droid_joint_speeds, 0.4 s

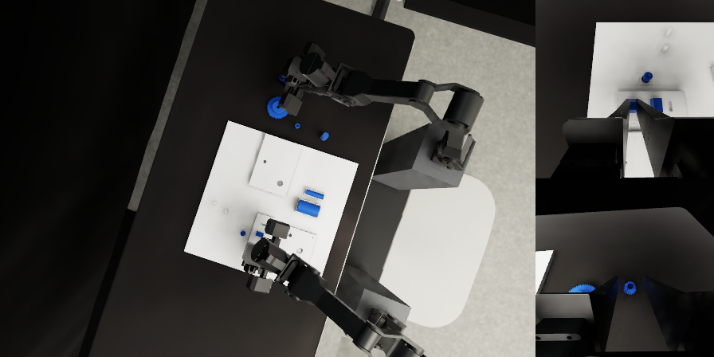R joints -3 113 62 9 1 0, 500 -277 44, 74 -5 -67, -5 -100 1, 36. L joints -13 99 54 -14 -9 -15, 393 186 41, 53 4 -85, 7 -100 0, 7. Camera 414 40 1196, 2 -4 -100, -93 -38 0

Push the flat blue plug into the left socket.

[0.00, 0.00, 0.00, 0.00, 0.00, 0.00, 0.59, 0.00, 0.02, -0.02, 0.04, 0.00, 0.00, 1.00]
